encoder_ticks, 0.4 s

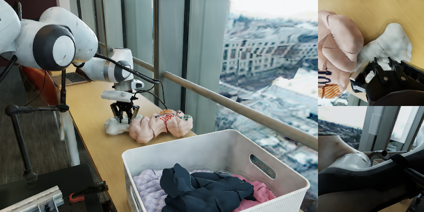R joints 43 68 6 -57 -7 123 1, 527 556 21, -2 -2 -100, -75 67 0, 40. Camera 295 -420 527, 35 85 -39, 92 -38 0
2540,2824,2112,1400,1967,3451,2064,40

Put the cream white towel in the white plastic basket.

2541,2839,2110,1413,1967,3468,2056,0
